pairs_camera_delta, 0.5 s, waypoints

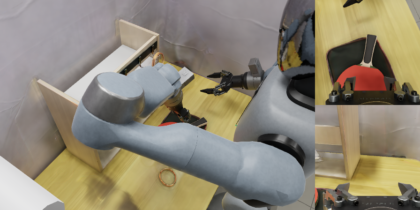R 199 -90 1211, -82 2 57, 40 -69 60, 91. L 92 52 1079, 24 42 87, 65 60 -47, 54. Camera 1006, 0 -66 -75

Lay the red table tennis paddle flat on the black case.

R: position x=+0 y=+0 z=+0 grip=-1 | L: position x=-40 y=+47 z=-36 rotation rx=+10.2 ry=-6.6 rz=-16.1 grip=+1
